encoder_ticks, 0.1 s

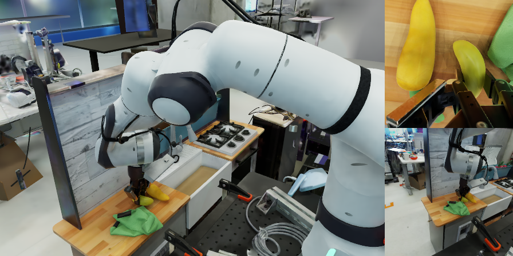R joints 27 70 -29 -90 59 148 -46, 644 -21 24, 5 1 -100, -19 98 0, 26. Camera -29 538 724, 55 -71 -44, -79 -61 0
2354,2849,1713,1023,2714,3728,1523,26

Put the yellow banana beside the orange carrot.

2337,2851,1732,1033,2737,3747,1500,0
